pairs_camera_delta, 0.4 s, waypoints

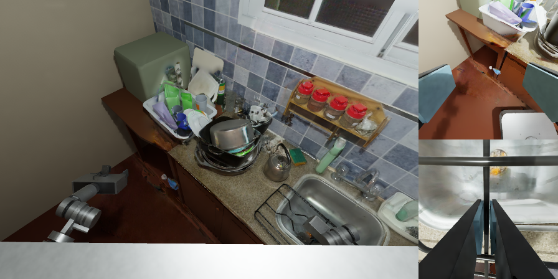R 453 421 854, 8 48 87, 65 64 -42, 6. L -386 140 820, 1 -16 99, 100 1 -1, 82. Base. Camera 1144, 0 -64 -77

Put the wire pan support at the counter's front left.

R: position x=-18 y=+9 z=-7 rotation rx=-0.5 ry=-1.1 rz=-0.6 grip=-6 | L: position x=+0 y=+0 z=+0 rotation rx=+0.1 ry=+0.0 rz=-0.1 | base forward=+0 left=+0 turn_left=+0.0
